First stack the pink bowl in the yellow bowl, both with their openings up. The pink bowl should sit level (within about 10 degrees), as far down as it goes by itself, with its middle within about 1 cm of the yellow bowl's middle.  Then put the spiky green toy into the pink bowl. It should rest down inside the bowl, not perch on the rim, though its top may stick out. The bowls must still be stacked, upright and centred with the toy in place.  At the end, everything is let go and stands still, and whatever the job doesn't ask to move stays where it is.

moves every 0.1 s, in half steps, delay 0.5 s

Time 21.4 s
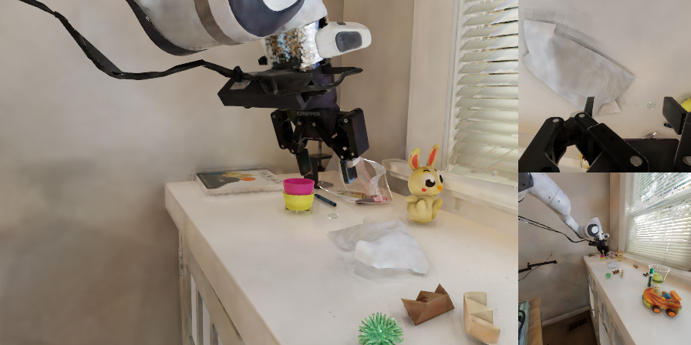C511 R524536406526594524431501572076e430441308

R478494409
R476496407
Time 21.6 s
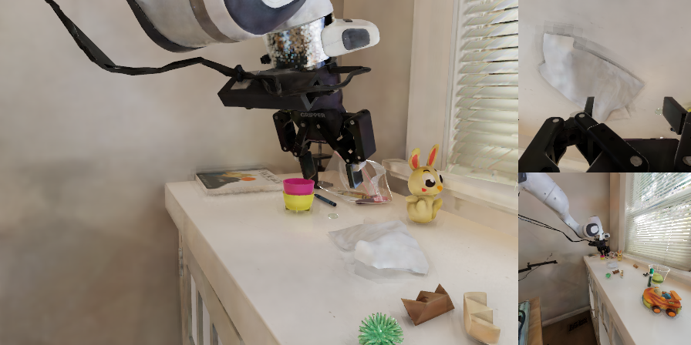C511 R525536400526594524431501572076e428439305

R479496397
R479496415
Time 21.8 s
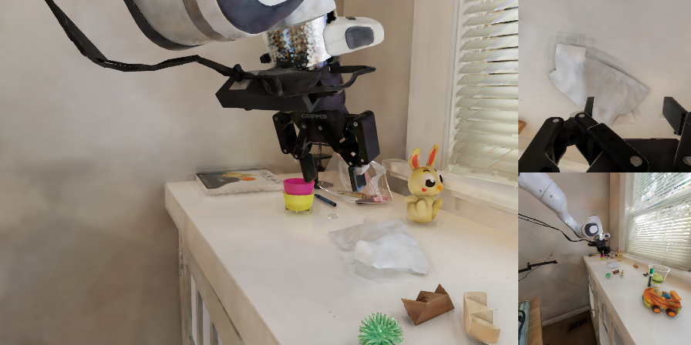C511 R525536394526594524431501572076e426437303

R478496411
R478496409
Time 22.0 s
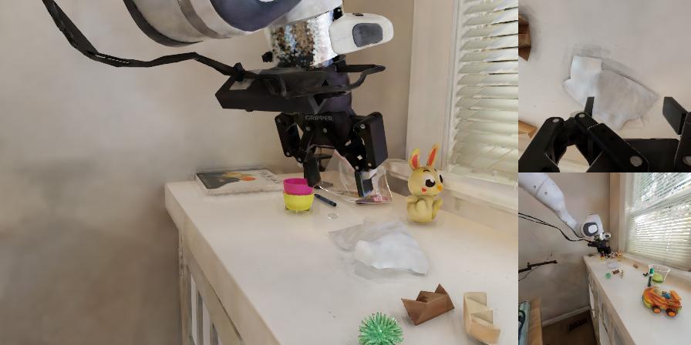C511 R525536388525594524431501572076e423436300

R480496399
R481496417
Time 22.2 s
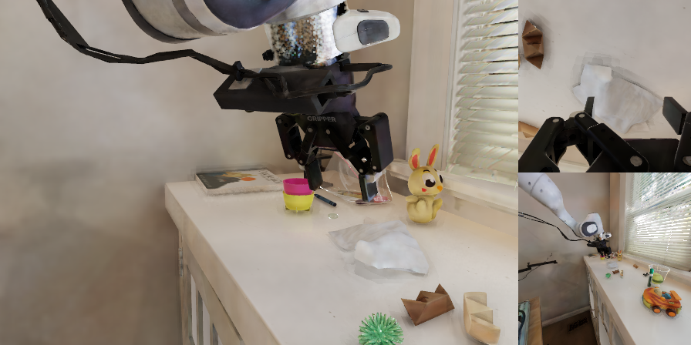C511 R525536382525594524430501572076e421435298

R481496415
R478496413
